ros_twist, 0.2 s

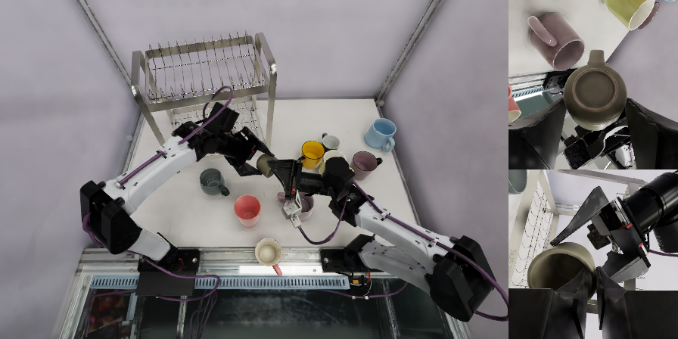R 224 -33 255, 21 98 -7, -8 9 99, 9. L 249 -11 237, 19 -66 -73, 53 -55 64, 64. Camera -125 2 848, 50 2 -87, 0 -100 -2

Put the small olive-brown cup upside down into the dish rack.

right_twist: {linear: {x: -0.004, y: 0.002, z: 0.001}, angular: {x: 0.00, y: -0.01, z: 0.02}}
right_gripper: {position: 0.030}
left_twist: {linear: {x: 0.002, y: -0.004, z: -0.007}, angular: {x: 0.00, y: 0.00, z: 0.00}}
left_gripper: {position: 0.022}
